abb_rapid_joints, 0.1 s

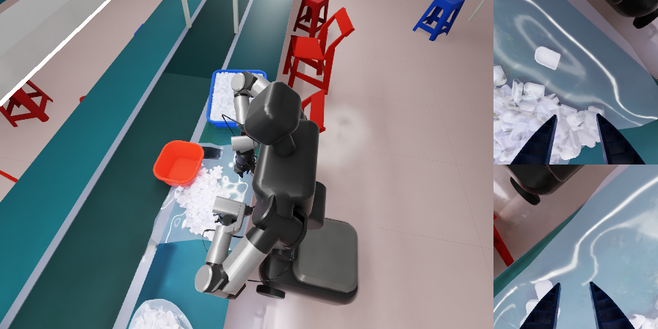R joints -80 -61 108 -139 130 -64 55, 187 -174 38, 1 0 -100, 60 80 1, 32. L joints -41 56 -68 -142 -140 -89 -39, 207 127 53, 13 -8 -99, -64 76 -14, 44. Camera 31 498 1203, 11 -53 -84, -98 -20 0
T_ROB_R: MoveAbsJ [-79.6,-60.9,107.8,-138.7,130.5,-64.5,54.5], vmax, fine, tool0;
T_ROB_R: g_MoveTo 31.9;
T_ROB_L: MoveAbsJ [-40.9,56.0,-67.5,-141.6,-140.3,-88.7,-38.7], vmax, fine, tool0;
T_ROB_L: g_MoveTo 43.7;

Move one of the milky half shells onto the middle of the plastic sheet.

T_ROB_R: MoveAbsJ [-73.3,-68.5,104.4,-139.8,131.8,-64.3,44.6], vmax, fine, tool0;
T_ROB_R: g_MoveTo 32.3;
T_ROB_L: MoveAbsJ [-53.9,46.4,-76.6,-133.2,-132.5,-89.1,-31.0], vmax, fine, tool0;
T_ROB_L: g_MoveTo 43.2;
